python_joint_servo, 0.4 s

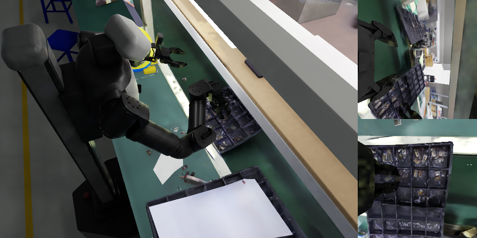R joints -51 -18 70 -92 48 59 75, 546 -57 105, 39 2 -92, 92 9 39, 16. L joints 14 8 27 -130 6 37 -38, 485 329 226, 92 -28 -26, -29 -96 -2, 92. Camera -16 -780 1175, 23 58 -78, 93 -37 0
right.servo_j([-0.894, -0.318, 1.221, -1.604, 0.834, 1.024, 1.316])
right.gripper.move(0.016)
left.servo_j([0.251, 0.143, 0.465, -2.266, 0.101, 0.647, -0.665])
left.gripper.move(0.092)

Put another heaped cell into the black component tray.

right.servo_j([-0.879, -0.289, 1.201, -1.534, 0.810, 0.991, 1.254])
right.gripper.move(0.029)
